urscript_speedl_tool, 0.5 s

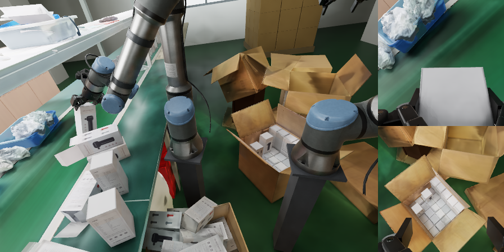R 555 138 825, 13 86 49, 96 1 -27, 88. L -576 392 786, -71 67 21, 57 37 74, 74. Camera 1314, -8 59 81, 99 13 0

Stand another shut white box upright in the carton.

speedl(in_tool([0.000, 0.000, 0.000, 0.00, 0.00, 0.00]), a=5) # right
rq_move(0) # right
speedl(in_tool([-0.002, 0.046, -0.038, 0.09, -0.05, -0.04]), a=5) # left
rq_move(38) # left
